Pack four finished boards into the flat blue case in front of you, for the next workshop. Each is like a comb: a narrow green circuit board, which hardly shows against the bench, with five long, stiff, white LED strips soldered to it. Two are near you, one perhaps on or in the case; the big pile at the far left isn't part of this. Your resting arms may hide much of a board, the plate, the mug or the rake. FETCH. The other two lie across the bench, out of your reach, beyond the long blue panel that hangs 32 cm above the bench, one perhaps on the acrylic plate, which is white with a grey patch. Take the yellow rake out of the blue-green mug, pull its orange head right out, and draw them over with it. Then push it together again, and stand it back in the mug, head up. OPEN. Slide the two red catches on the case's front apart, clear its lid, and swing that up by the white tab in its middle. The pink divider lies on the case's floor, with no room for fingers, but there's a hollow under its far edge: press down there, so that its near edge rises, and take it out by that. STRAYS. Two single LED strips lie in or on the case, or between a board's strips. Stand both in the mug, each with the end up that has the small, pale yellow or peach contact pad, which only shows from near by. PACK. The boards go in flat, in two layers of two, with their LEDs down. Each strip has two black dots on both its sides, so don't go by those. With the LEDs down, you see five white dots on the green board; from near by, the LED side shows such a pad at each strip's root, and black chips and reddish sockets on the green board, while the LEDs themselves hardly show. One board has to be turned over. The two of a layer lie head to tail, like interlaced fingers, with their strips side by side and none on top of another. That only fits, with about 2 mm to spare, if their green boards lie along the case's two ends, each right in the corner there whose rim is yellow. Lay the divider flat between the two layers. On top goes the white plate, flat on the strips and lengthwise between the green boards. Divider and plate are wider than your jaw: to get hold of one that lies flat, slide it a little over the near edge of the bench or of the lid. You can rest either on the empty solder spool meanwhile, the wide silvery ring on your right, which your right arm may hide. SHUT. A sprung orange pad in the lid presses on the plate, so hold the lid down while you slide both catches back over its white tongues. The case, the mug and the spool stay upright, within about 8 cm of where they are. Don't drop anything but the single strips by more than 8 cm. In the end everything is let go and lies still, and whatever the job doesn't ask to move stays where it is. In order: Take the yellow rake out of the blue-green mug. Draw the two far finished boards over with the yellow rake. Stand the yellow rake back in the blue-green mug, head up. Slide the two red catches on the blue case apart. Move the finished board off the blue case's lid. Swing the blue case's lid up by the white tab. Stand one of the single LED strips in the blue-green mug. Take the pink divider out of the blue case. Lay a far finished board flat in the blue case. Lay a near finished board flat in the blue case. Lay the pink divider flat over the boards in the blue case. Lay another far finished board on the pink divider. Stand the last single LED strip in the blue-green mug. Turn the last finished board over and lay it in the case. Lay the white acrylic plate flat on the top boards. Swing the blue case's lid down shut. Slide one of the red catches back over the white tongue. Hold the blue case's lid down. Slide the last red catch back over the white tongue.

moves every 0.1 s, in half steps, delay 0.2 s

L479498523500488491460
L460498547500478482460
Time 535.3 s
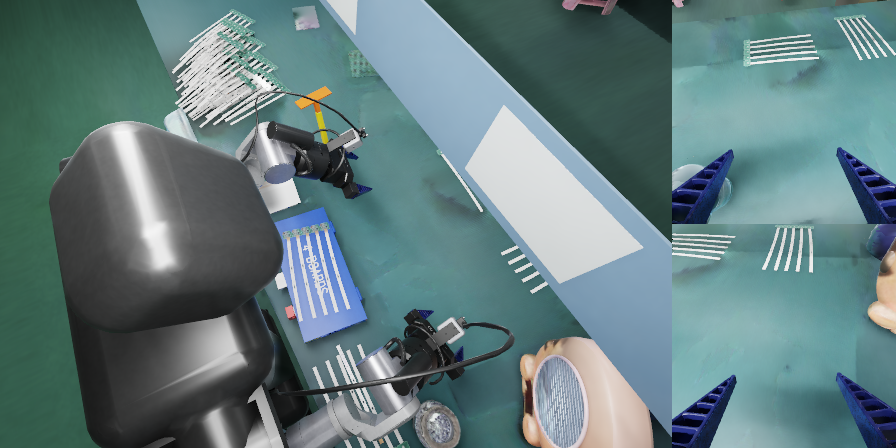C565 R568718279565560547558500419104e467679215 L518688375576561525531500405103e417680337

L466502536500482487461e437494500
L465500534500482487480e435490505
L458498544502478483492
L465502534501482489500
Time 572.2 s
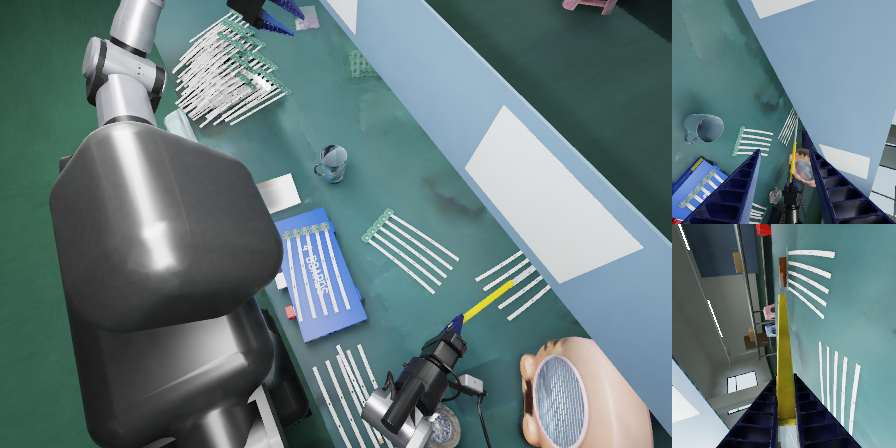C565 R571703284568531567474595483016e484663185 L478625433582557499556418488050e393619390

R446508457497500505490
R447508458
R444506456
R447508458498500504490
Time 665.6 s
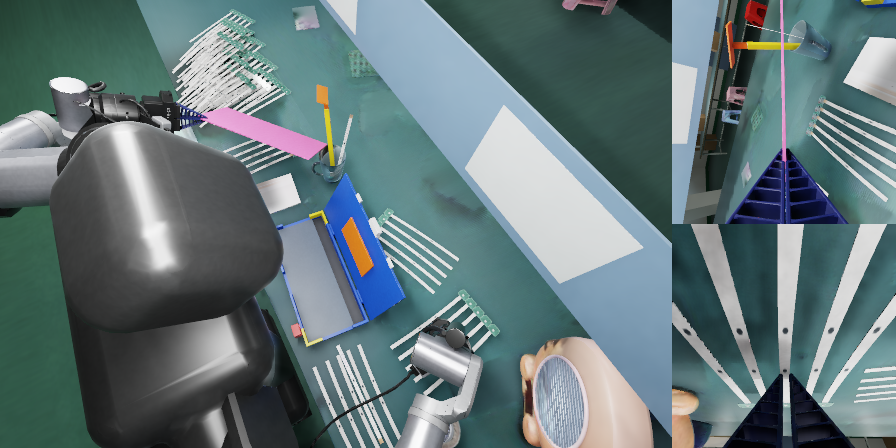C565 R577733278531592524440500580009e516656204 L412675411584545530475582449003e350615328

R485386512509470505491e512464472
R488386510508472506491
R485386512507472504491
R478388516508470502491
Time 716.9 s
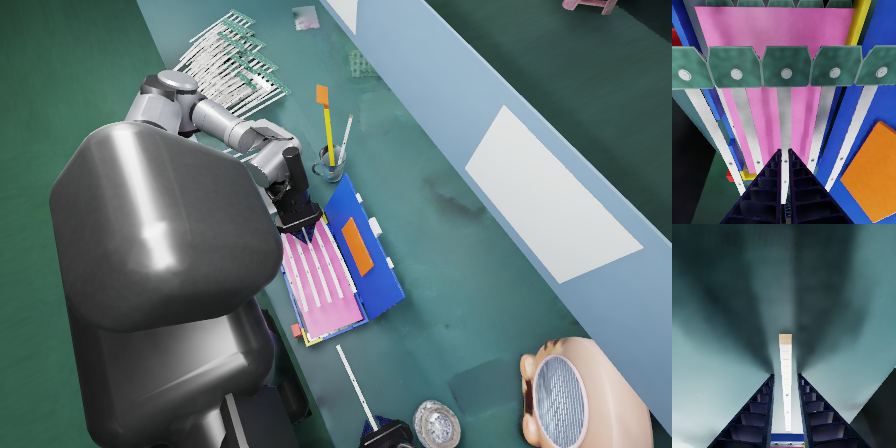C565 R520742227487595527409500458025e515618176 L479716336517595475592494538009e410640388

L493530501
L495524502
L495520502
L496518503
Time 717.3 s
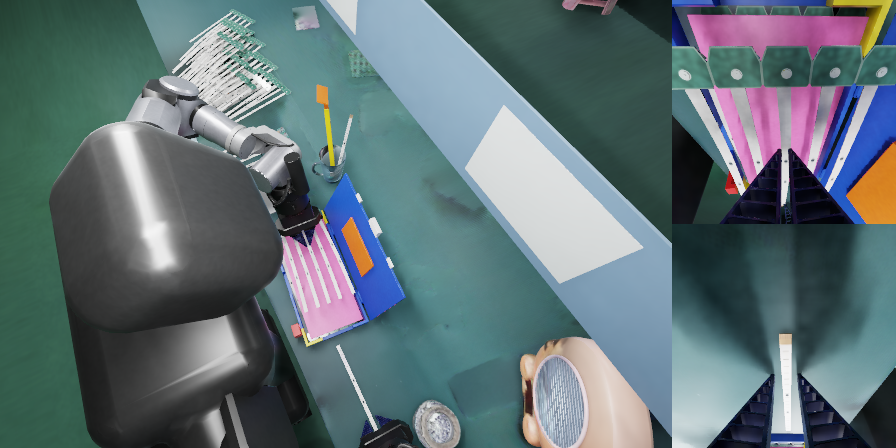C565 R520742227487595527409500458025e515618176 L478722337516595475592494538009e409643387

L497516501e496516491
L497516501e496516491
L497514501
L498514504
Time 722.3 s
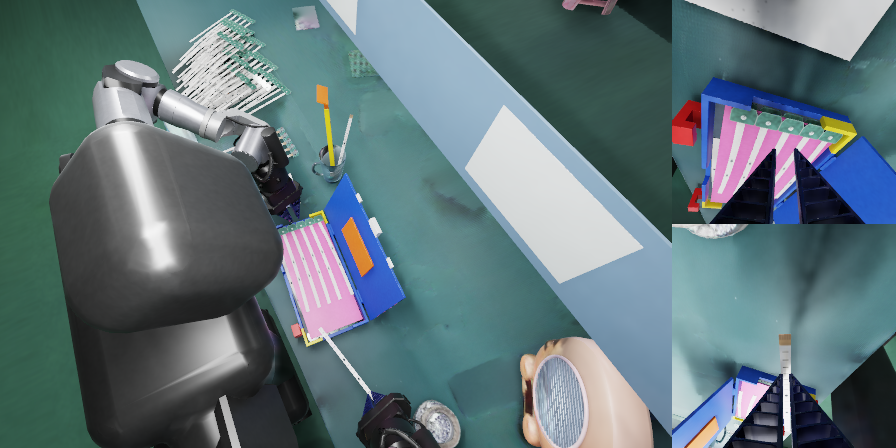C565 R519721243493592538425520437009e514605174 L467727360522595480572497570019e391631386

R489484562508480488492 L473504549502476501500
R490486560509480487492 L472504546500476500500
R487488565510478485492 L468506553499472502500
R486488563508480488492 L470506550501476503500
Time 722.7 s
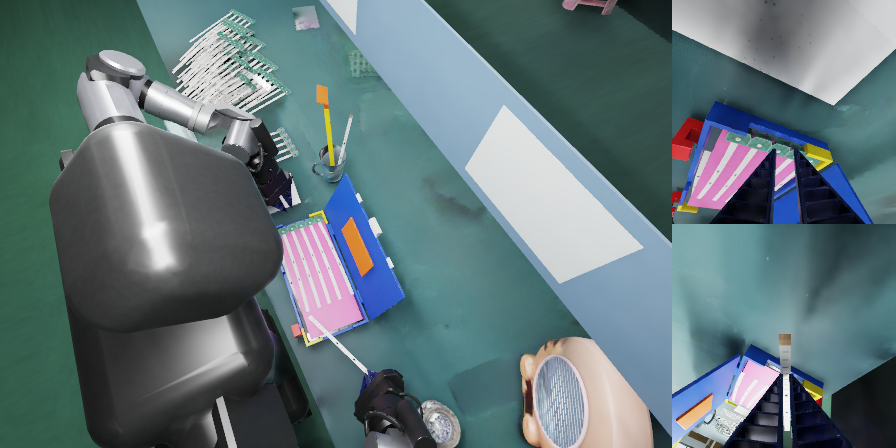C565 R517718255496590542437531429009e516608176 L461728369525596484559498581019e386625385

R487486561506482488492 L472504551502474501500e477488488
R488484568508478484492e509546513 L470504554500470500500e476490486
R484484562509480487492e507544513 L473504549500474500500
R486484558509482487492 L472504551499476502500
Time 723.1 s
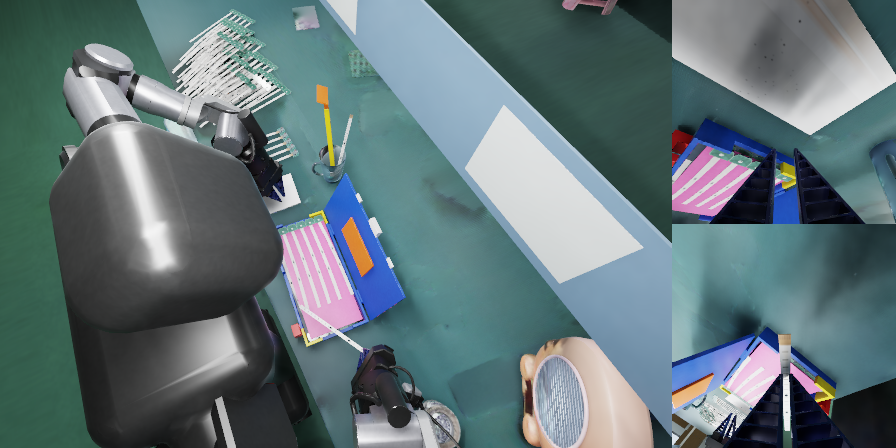C565 R515716268499588547452541422009e519615179 L455729380527596489542499591019e383621384

R485482564508480484492 L469504556499472502500
R486480558509482487492 L472504551502476501500
R487478556509480487492 L471504548502476501500
R487476561509478482492 L470504554500472500500
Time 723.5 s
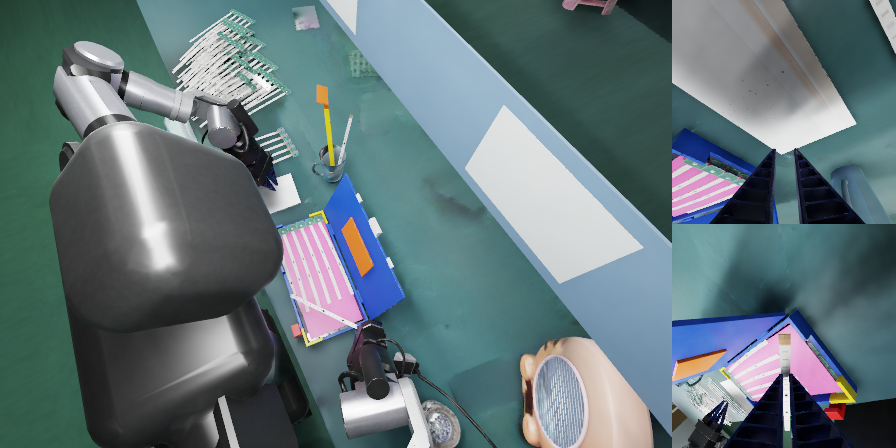C565 R512713280501585552468550419009e521624183 L449730390527596494524500597019e380619382

R486476558508482484492 L473504549500474500500e484508487
R487474556507482486492 L473504549502476501500e484512487
R488470563509480482492 L470504554499472502500
R488474554508482484492e510532534 L473504549499474502500
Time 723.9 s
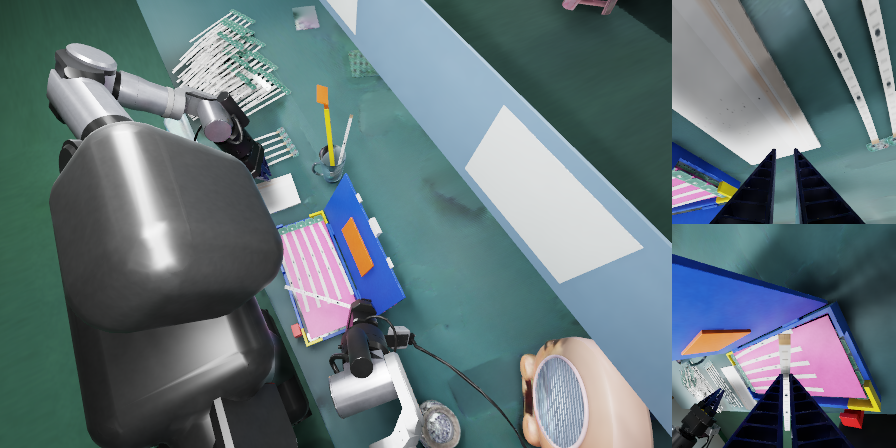C565 R509709292503582557485557419009e524630189 L444731400528596499506500600019e377619380

R486474554507482486492e509532536 L472504551502476501500
R490470560509482482492 L470504554500472500500
R494470555508484484492 L472502551500474500500
R492472555508484484492 L475502550502476501500
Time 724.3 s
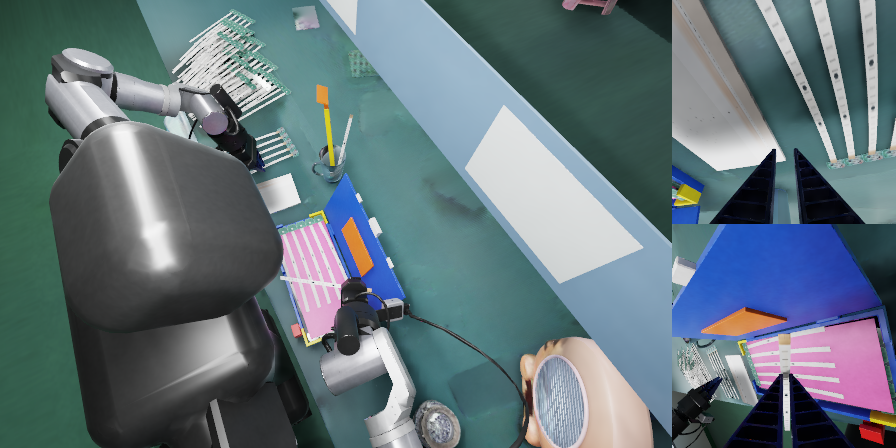C565 R506703304505578562503562422009e527636198 L438732410527596503487500599019e376620379

R492470561508482479492 L473504553500472500500
R491474554506484483492 L476504548500476500500e498520495
R495472554507484481492 L472502551501476503500
R497470559508482479492 L474502556500472500500
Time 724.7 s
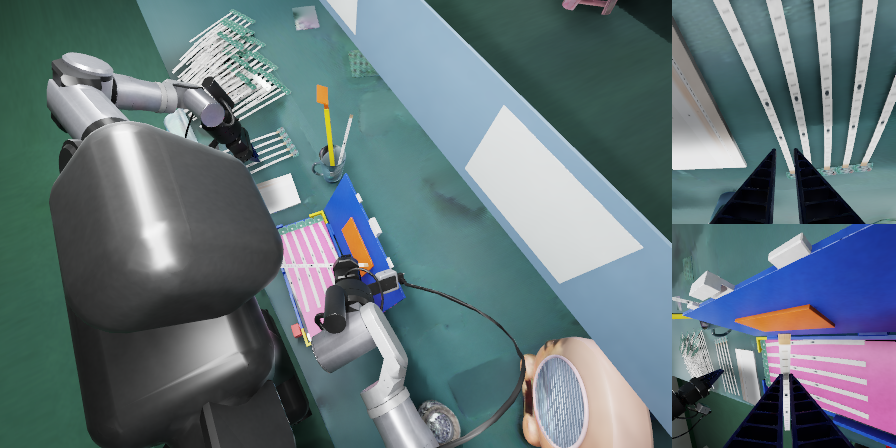C565 R504697316506573568520565427009e530640208 L432733420525596508469500595019e376622378

R494472555509484482492e503514547 L476502551500474500500
R497474555507486481492e501514547 L486502527500486500500
R495470558508486479492 L496500507
R499468555507486481492
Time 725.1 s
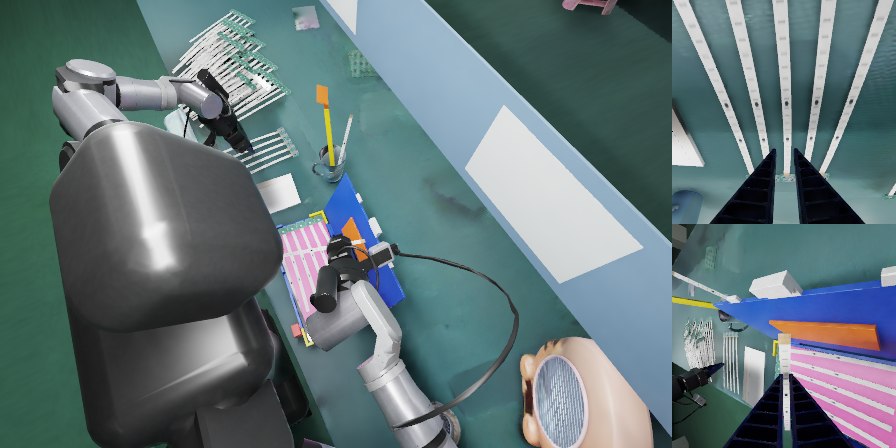C565 R503692327507568572538565434009e531641218 L427734429523597512453500588019e376625378

R498472553505486480492
R499468560507486477492
R495470554507486481492
R496470552507486481492
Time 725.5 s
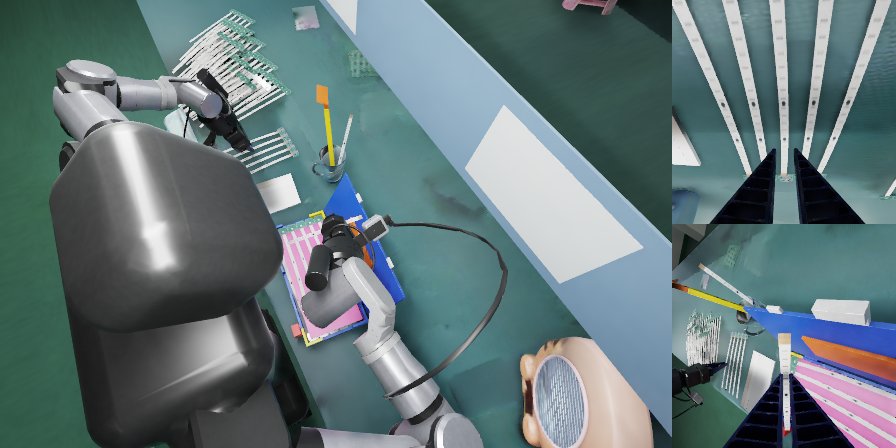C565 R502685339509563577553562443009e532641229 L426734430523597512452500588019e376626378

R497466559506486479492e494496551
R494468555505486480492e494496546
R495466554507488481492
R495462558508486479492
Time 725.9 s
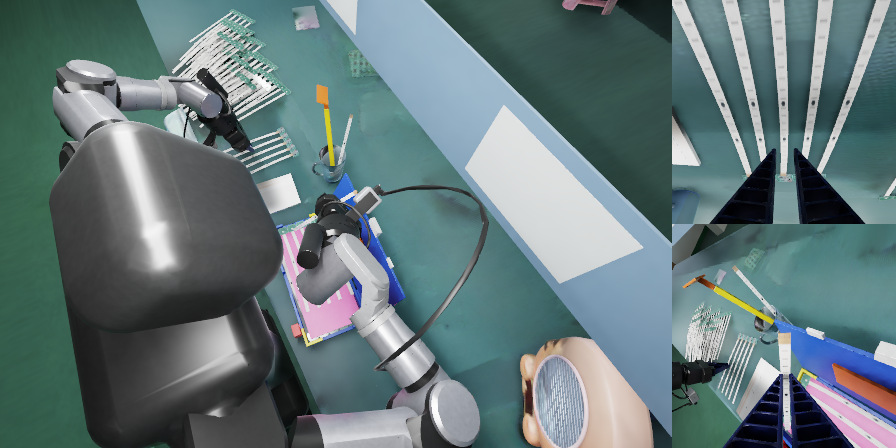C565 R501679351509558581568556452009e532639240 L426734430523597512452500588019e376626378

R493464553507486481492
R496464552507486481492
R492462556506484479492
R493464553506486479492
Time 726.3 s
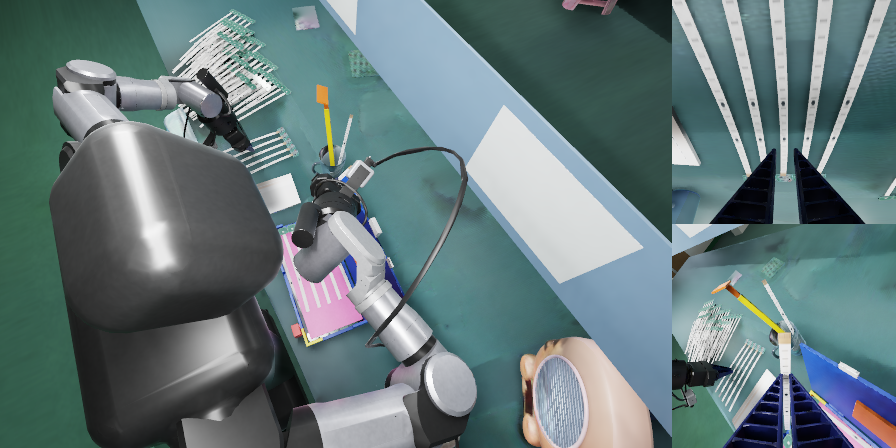C565 R500672362509552585579548463009e531636248 L426734430523597512452500588019e376626378

R492466555508488479492e487488538
R492464559508486479492e485488539
R491466554507486481492
R495468554508488479492
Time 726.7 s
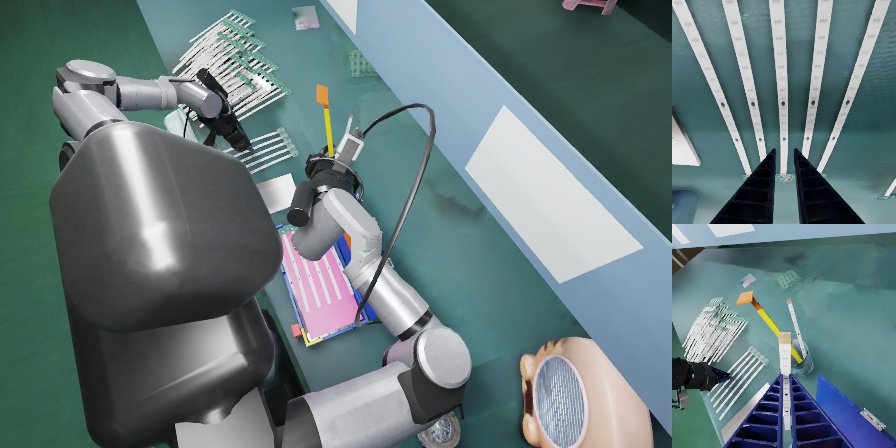C565 R497665373507546588589537474009e530631257 L426734430523597512452500588019e376626378

R492472561509486478492
R493476553507488481492
R497484555507488481492
R495488558508486479492
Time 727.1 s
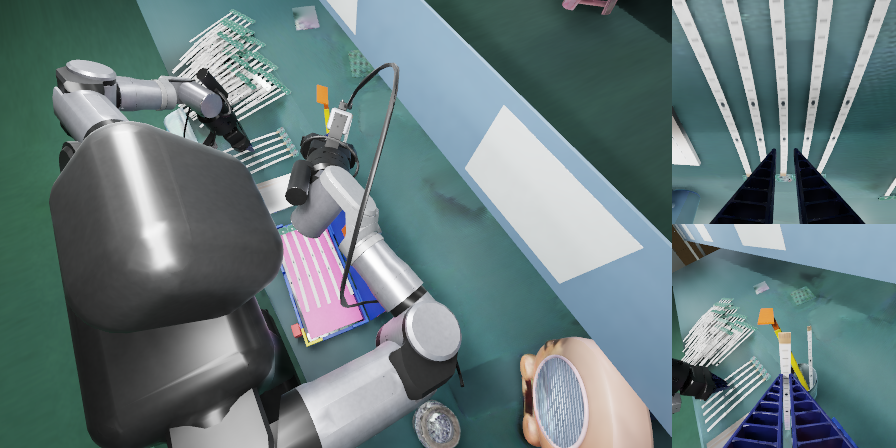C565 R495658385504540592596524486009e526627265 L426734430523597512452500588019e376626378

R498492553505488480492
R501494530504494488492
R502498523504496493492
R500502527503494490492
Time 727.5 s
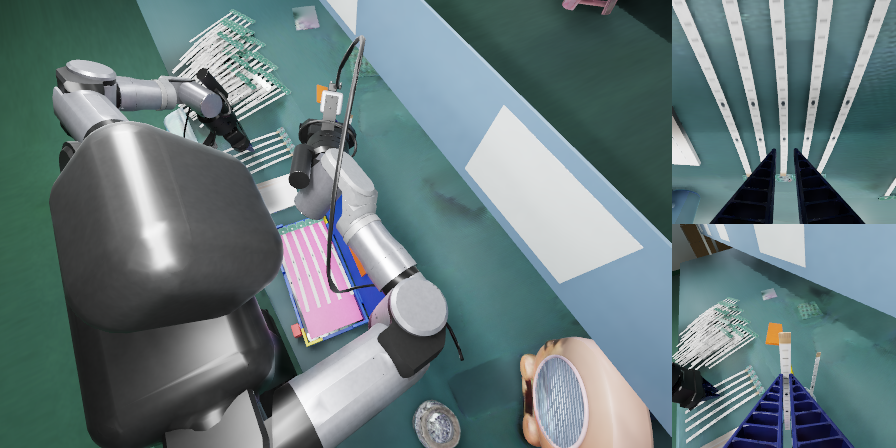C565 R494656396500535594599512496009e523624271 L426734430523597512452500588019e376626378

R500500527503496490492
R500500522502496492492
R500500518502496492492
R502500514503498495492
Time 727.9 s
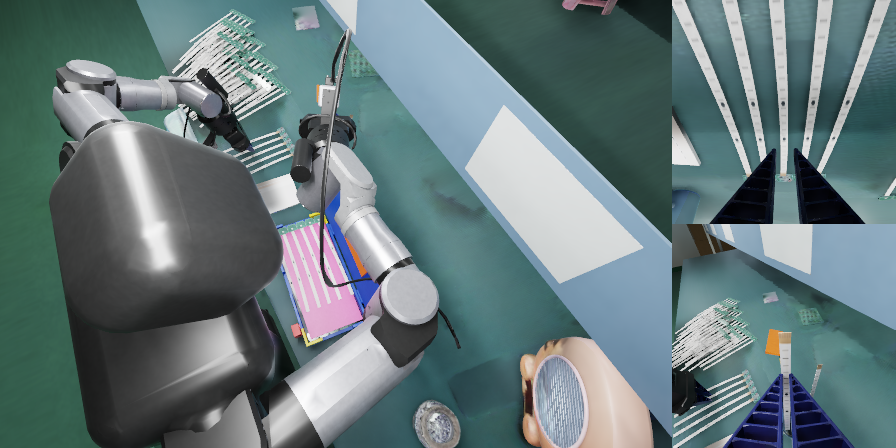C565 R494656401499533594600506499009e520624274 L426734430523597512452500588019e376626378

R498500513503498495492
R499500511e495484511
R501500512502498496492e495480511
R501498512501496494492
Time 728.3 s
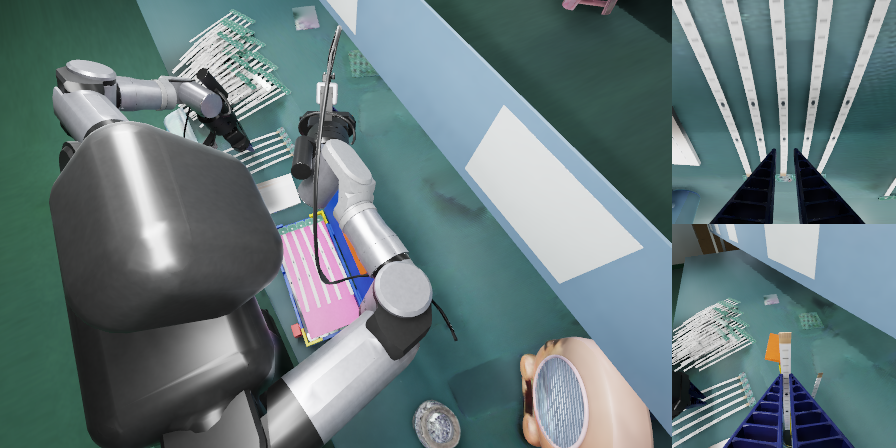C565 R494656404498531595600503501009e519623276 L426734430523597512452500588019e376626378

R501500507
R500498504
hold
hold
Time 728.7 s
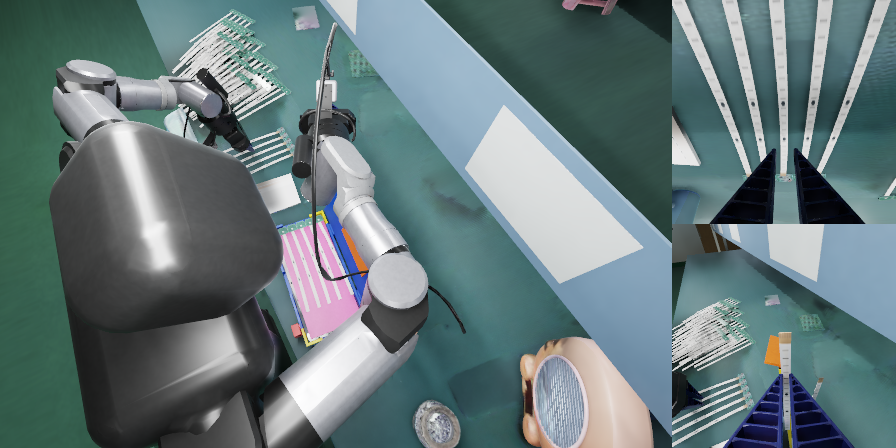C565 R494656405497531595600501503009e518620277 L426734430523597512452500588019e376626378

hold
R497524496503500499492 L501518498500500500507
R496548494505500503492 L503534499500500500507
R500562487507500508492 L503536499
R508558484509500509492 L502528501
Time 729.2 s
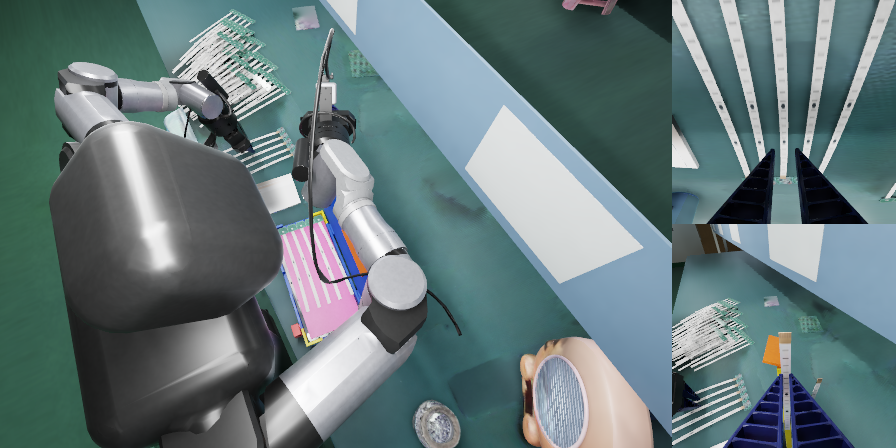C565 R494659405497529596600500503009e517624277 L426736430523597512452500588024e377627378

R512556481506502510492 L500518500
R508546484506502510492 L502510501
R506534488504500509492 L502504501
R506520492502502505492 L500502500
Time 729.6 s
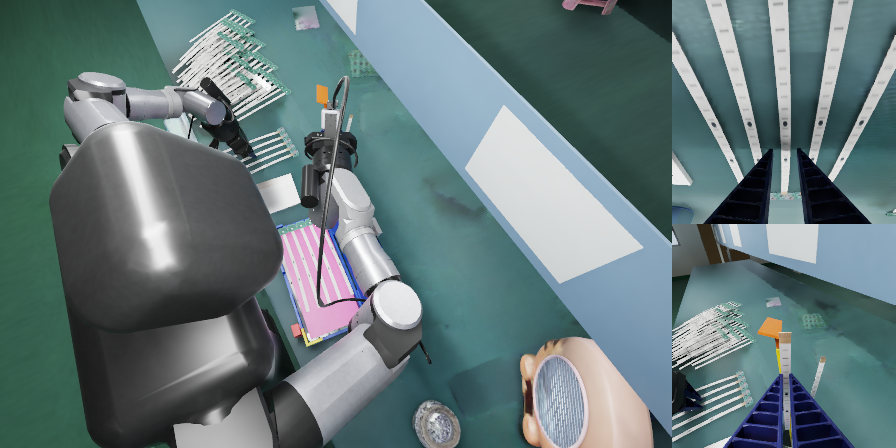C565 R495670402496523597600505503009e517638272 L426741429523597512452500588025e378632378

R508514493503502504492 L500504500
R505518494504500505492 L500504500
R505518494 L500504500
R505514494503502504492
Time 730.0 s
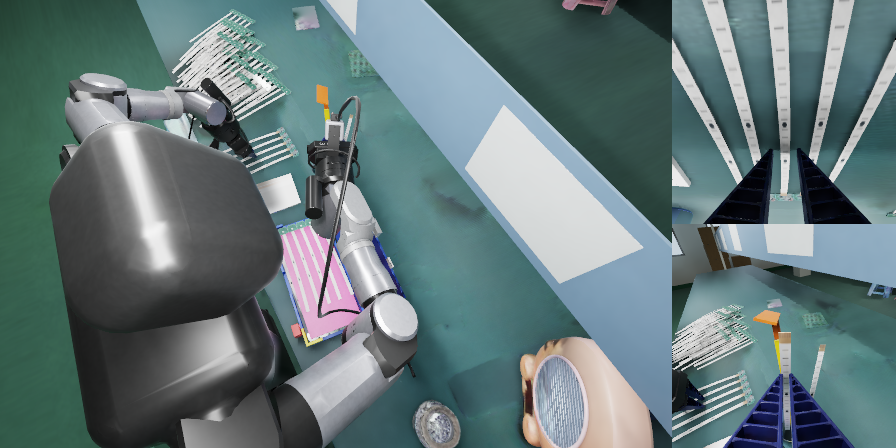C565 R496675401495521598600508504009e515644268 L427741430523597512452500588025e378633378

R505510496
R505514496 L502502501
R505510496501500503492 L502504501
R505510496503500504492
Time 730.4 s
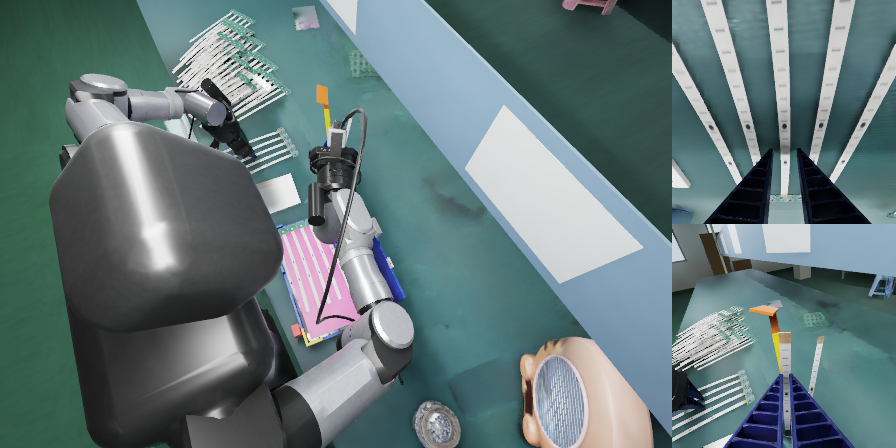C565 R496678399495519598599510503009e514648266 L427742430523597512452500588025e378633378

R505508496
R504506497
hold
hold
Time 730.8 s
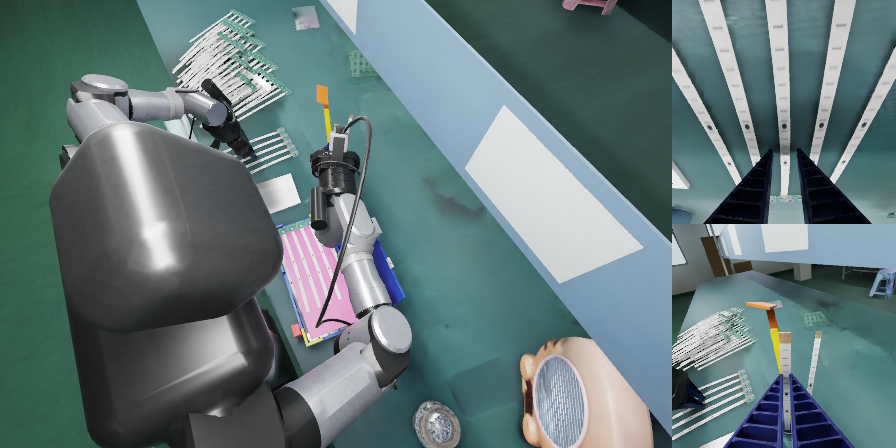C565 R497680399495518598599511503009e513650265 L427742430523597512452500588025e379633378

hold
R500500500500500500517 L498502499500500500475
R500500500500500500517 L498502499500500500475
R500500500500500500513 L496502498499500502487
L496500498499500502492
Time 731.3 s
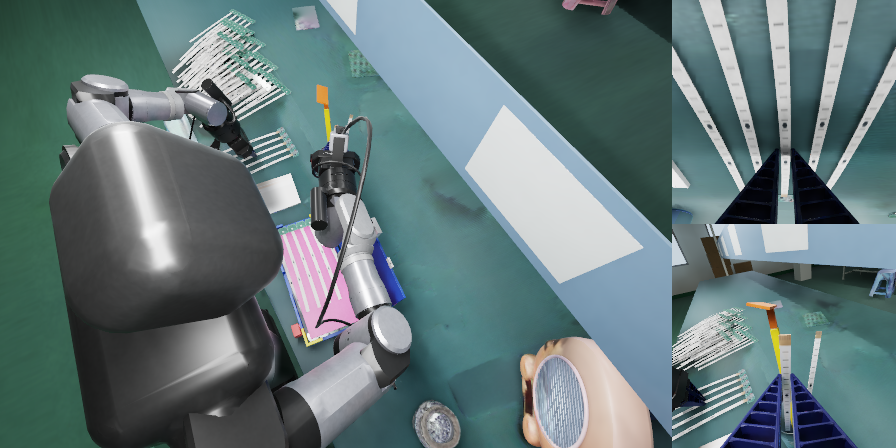C565 R497680399495518598599511503017e513651265 L427742430523596512452500588011e379633378

L496500498499500502492
L496500498500500500492
hold
hold
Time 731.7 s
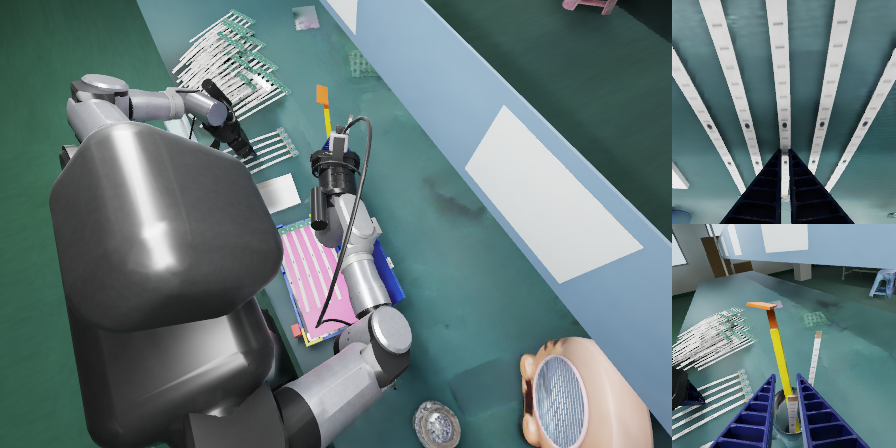C565 R497680399495518598599511503024e513651265 L427742430523597512452500588009e379633378

hold
R502480479
R503462454499502502500
R503452445498504504500
R492466467
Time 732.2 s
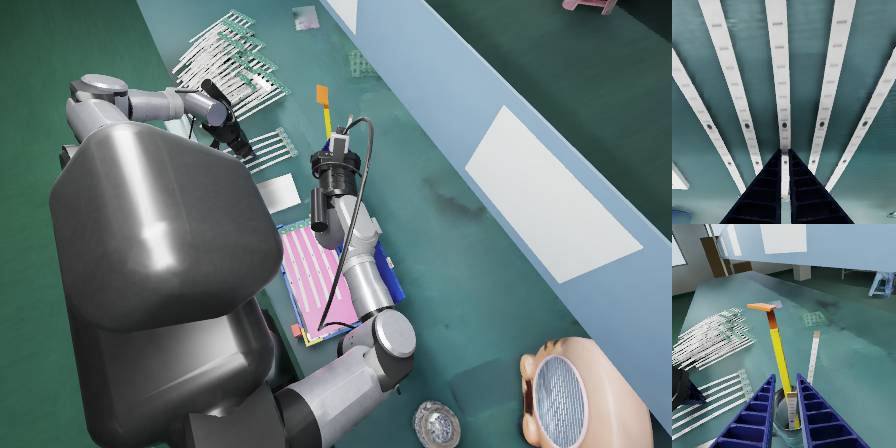C565 R498677396496518598599511502024e515650263 L426742430523597512452500588009e378633378

R497482474491508509500
R506490465482520518500
R506486462481522520500
R502488465481520520500
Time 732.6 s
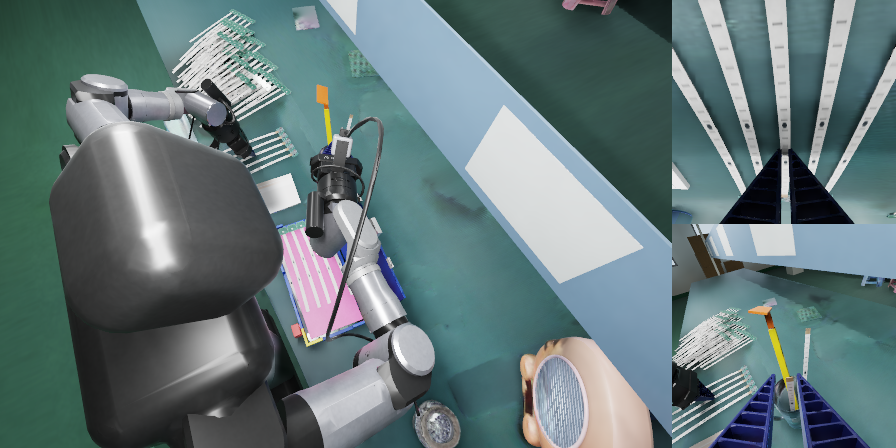C565 R499673387501524597598518494024e521647258 L426742430523597512452500588009e378633378

R505490464478518520500
R505490464477516522500
R509486464479514523500 L503478499
R509488464478512525500 L503458499
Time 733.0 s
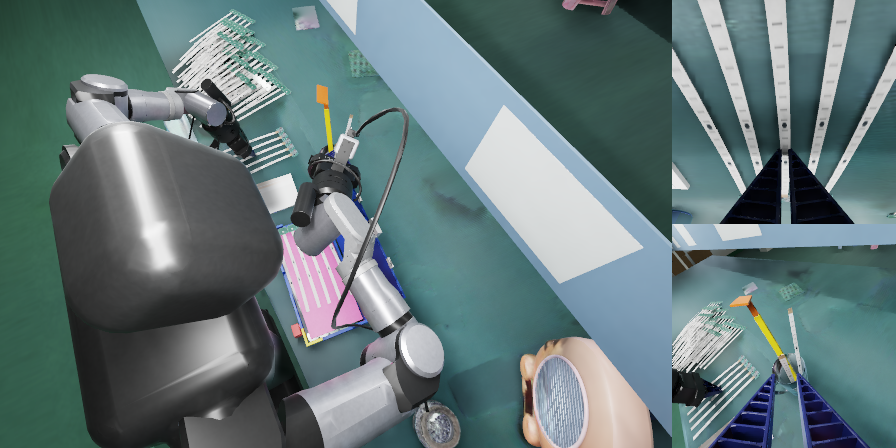C565 R500672379510541591592531476024e524642258 L426742430523597512452500588009e378632378

R509488469482510522500 L507440495496502498492
R509488473486508520500 L511434479492502498492
R508492475486506518500 L510442480492502498492
R509492478489504517500 L515454467487504495492
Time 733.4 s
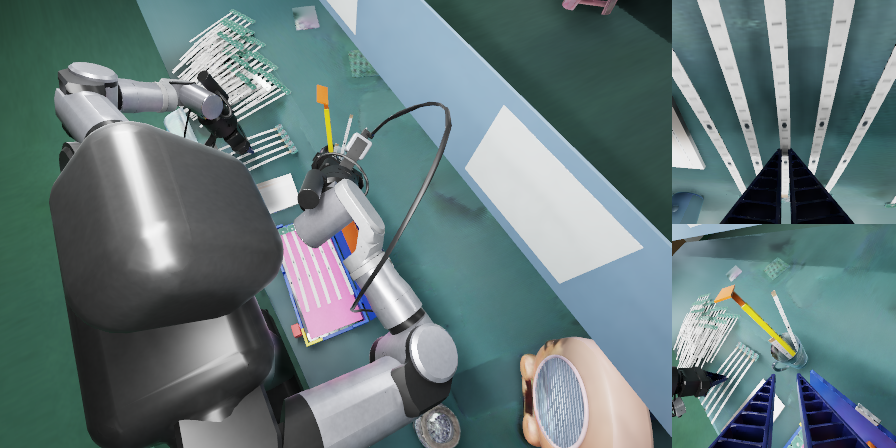C565 R501671372508556582583542463024e527636258 L427733427523597509452503588009e376626378

R509494478488504519500 L517458453482504495492
R510494476488504519500 L521456450480504495492
R507494486495504511500 L514470471488502496492
R508496484494502512500 L515472474488502496492
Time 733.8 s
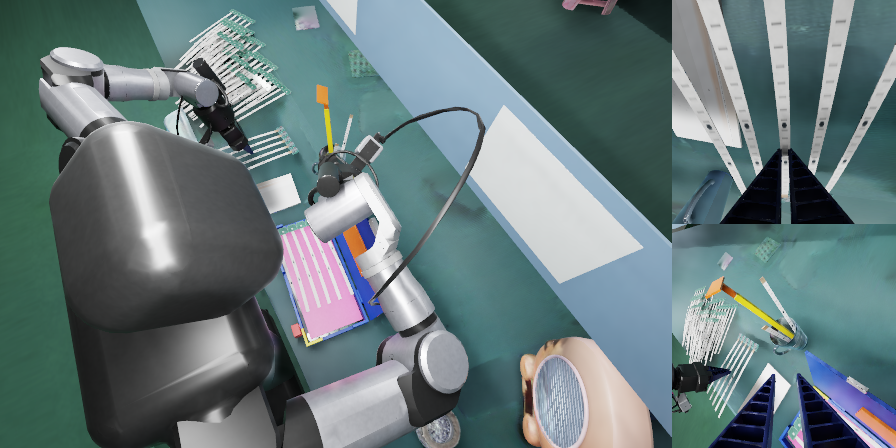C565 R502670367502564576575550456024e529633256 L429724418526596497454515588009e374619378

R506498476490500520500 L523462455482502495492e494498495
R514496476492502521500 L525456450480504495492
R508498484494502512500 L516472472488502496492
R508498484495500513500 L515472474488502496492
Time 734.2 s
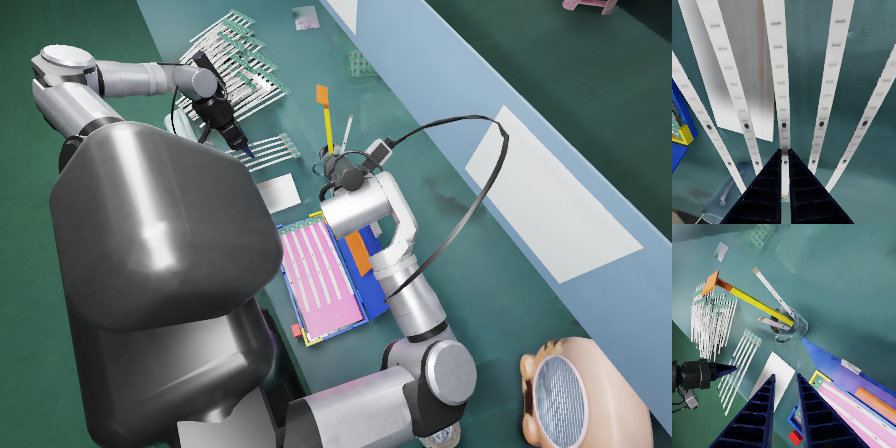C565 R502669363494569573568556453024e531632254 L433717409528595484456528586009e373617377

R505496478495498520500 L523462455480502495492
R513496475495500522500 L527456451479504494492
R508498484497500514500 L518474473487502498492
R508498484497500514500 L520474474489502499492
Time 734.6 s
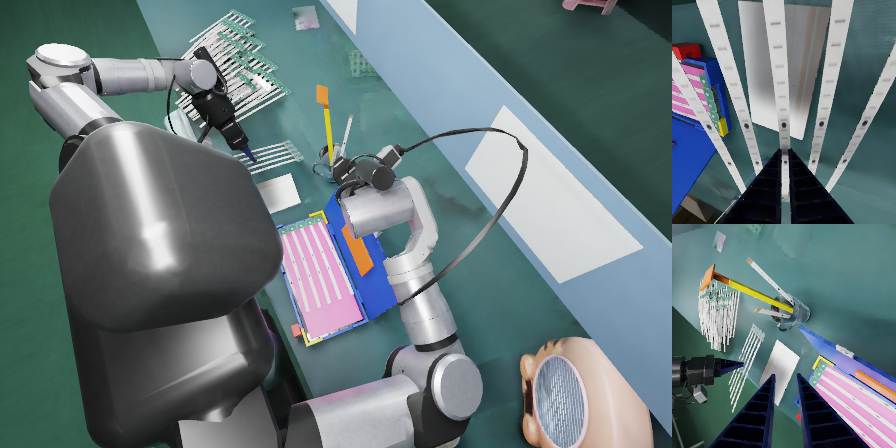C565 R503668358484570570561562451024e532632250 L436710400531590471459540582009e372616377

R505496478498498521500 L527462455482502495492
R511498474497500523500 L530456450479502494492
R508500484497500514500 L518476473488502496492
R506498483500498513500 L523474473488502496492
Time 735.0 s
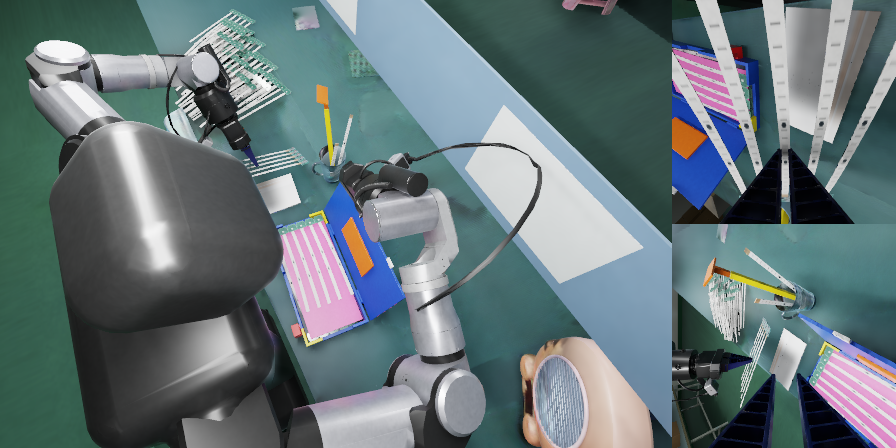C565 R504667354473568568553569451024e533634246 L441704391533585459461551576009e373615377

R505496478503496521500 L531464457482502495492
R511500474502498523500e493532474 L533458452480504495492
R508500484502500514500 L521474472488502496492
R504498484503500515500 L523476473487502498492e505512503
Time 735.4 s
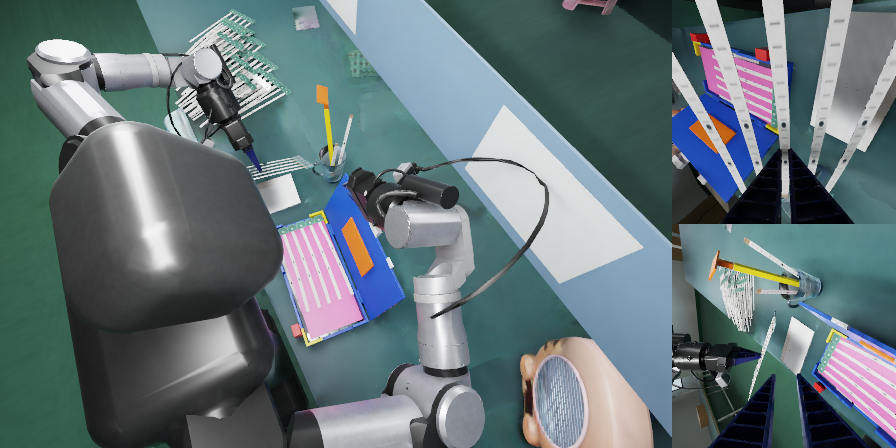C565 R504667350463563568544576453024e533637242 L445697382535578449463562569009e374615378

R502496479505496521500 L531464457479502496492
R509498473506498523500 L538458452479504494492
R507498486504500513500 L521476472488502496492
R505500485504498513500 L523476472488502496492
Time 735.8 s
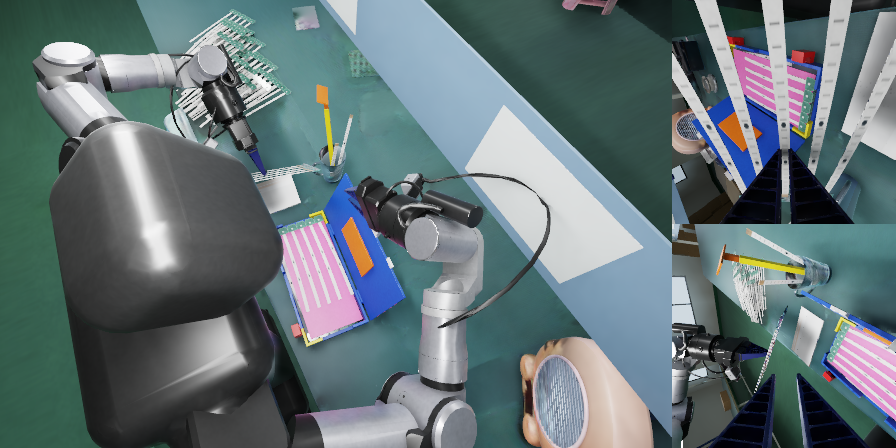C565 R505666346453555569535583457024e531642239 L450691374536570438466571561009e375617379

R502496479509496518500 L532464458482502495492
R508500475510498521500 L536458451478504495492
R505500485506500514500 L521476472486502497492
R505498485506500514500 L523478473488502496492
